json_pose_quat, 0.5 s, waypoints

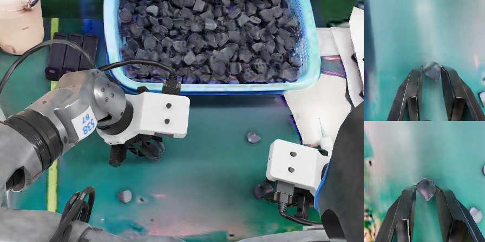R 150 -61 35, 12 48 -87, 96 -26 -1, 19. L 214 97 34, -10 -58 -81, -99 16 1, 18. Camera -4 201 718, 34 -19 -92, -6 -98 18
{"right": {"position": [0.150, -0.061, 0.035], "rotation": [0.157, -0.769, -0.587, -0.200], "gripper": 0.019}, "left": {"position": [0.214, 0.097, 0.034], "rotation": [0.240, 0.618, -0.723, 0.196], "gripper": 0.018}}

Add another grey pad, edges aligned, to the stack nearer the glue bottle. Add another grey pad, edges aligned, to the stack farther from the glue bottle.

{"right": {"position": [0.151, -0.059, 0.031], "rotation": [0.158, -0.769, -0.587, -0.200], "gripper": 0.006}, "left": {"position": [0.214, 0.097, 0.029], "rotation": [0.239, 0.620, -0.721, 0.196], "gripper": 0.006}}
